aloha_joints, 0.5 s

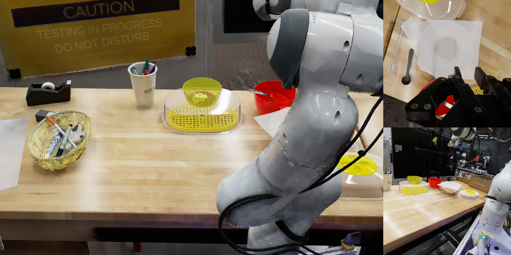R joints 4 -23 -28 -132 -11 111 -29, 392 -211 226, 0 0 -100, -17 98 0, 30. Camera -654 353 917, 78 -21 -59, -26 -97 0
[0.064, -0.410, -0.494, -2.299, -0.197, 1.938, -0.514, 0.35]

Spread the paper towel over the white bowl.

done
